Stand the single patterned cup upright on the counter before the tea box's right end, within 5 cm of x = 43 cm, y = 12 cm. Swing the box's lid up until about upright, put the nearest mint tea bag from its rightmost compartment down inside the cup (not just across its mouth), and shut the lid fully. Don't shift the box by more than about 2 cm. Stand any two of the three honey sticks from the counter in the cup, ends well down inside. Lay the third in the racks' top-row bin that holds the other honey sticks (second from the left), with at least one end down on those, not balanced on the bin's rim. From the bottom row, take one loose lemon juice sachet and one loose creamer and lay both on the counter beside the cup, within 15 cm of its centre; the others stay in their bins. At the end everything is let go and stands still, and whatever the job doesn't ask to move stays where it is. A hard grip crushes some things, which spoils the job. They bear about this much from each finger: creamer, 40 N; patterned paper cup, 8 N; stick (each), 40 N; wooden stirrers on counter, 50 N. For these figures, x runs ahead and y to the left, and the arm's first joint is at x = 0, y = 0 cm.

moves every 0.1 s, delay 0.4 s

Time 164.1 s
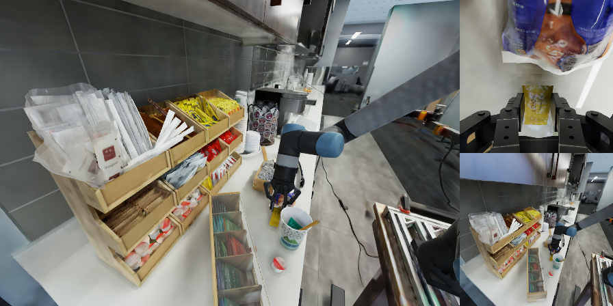C528 R539619362485590458593499465028

hold
hold
hold
hold
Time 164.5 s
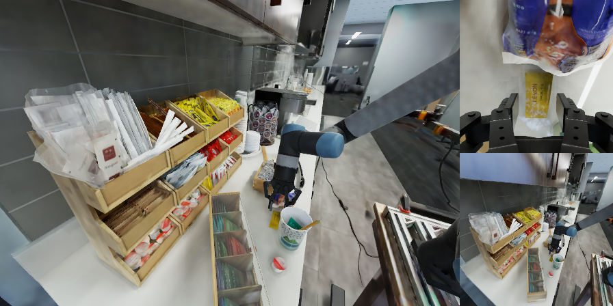C528 R539619362485590459594500465038

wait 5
R501493501
R501486502
R501473503
R502465503
R502451503
R503443502
R503432502
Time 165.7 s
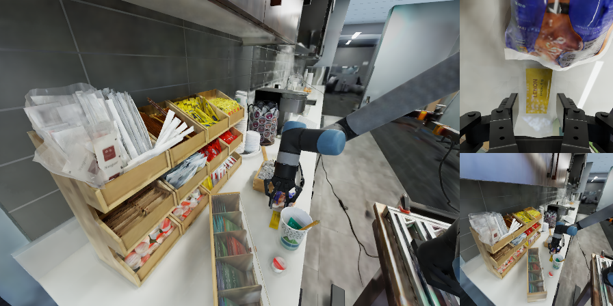C528 R539615363484590459593500464038

R504427502
R503430502
R502437501
R502456501
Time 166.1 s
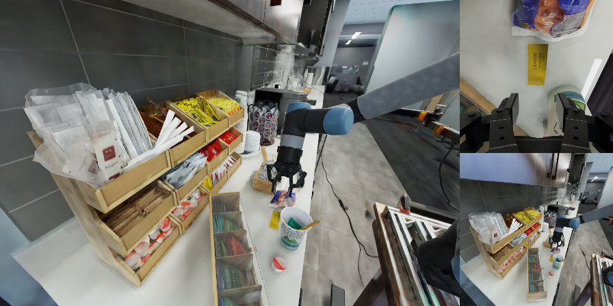C528 R540598363484590459593500464038

R501470501
R501488501
R500495500
hold
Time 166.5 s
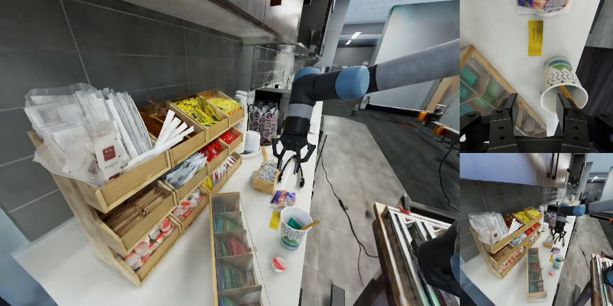C528 R541574364484590459593500464038

hold
hold
hold
hold
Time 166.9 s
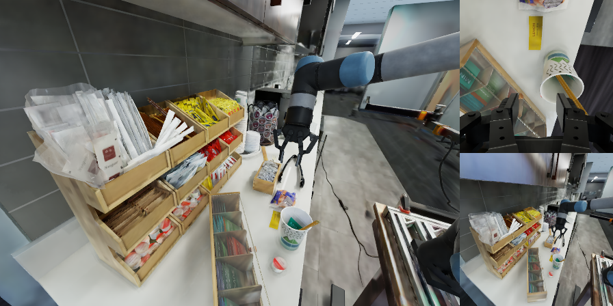C528 R541569364484590459593500464038

hold
hold
hold
hold
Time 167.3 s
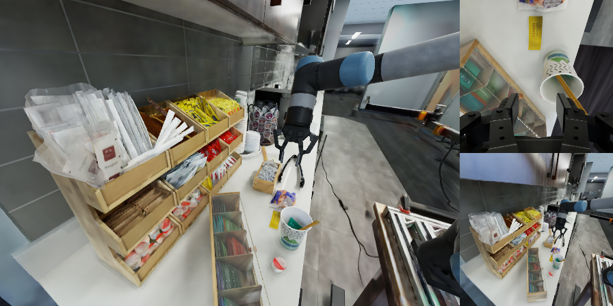C528 R541569364484590459593500464038

hold
hold
hold
hold
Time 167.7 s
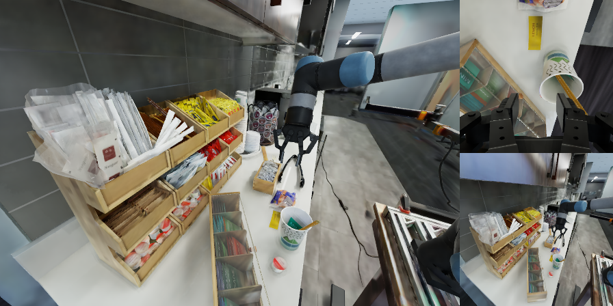C528 R541569364484590459593500464038

done
